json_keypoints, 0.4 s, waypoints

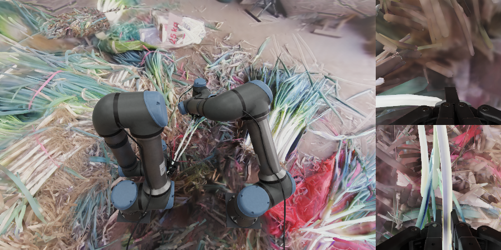R 608 -13 108, -18 9 -98, 46 89 -1, 12. L 194 157 82, -17 -1 -98, -89 42 15, 1. Camera -196 -19 1244, 55 4 -83, 5 -100 -1
{"right": {"points": [630.3, -24.0, 225.5, 601.1, -27.7, 108.0, 615.8, 0.8, 107.9]}, "left": {"points": [214.9, 157.7, 199.9, 184.9, 161.0, 83.3, 203.2, 152.3, 80.1]}}

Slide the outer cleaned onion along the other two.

{"right": {"points": [629.8, -24.5, 225.3, 603.6, -22.6, 107.8, 612.9, -4.5, 107.8]}, "left": {"points": [210.5, 161.8, 206.8, 181.2, 164.7, 90.1, 199.1, 156.3, 87.1]}}
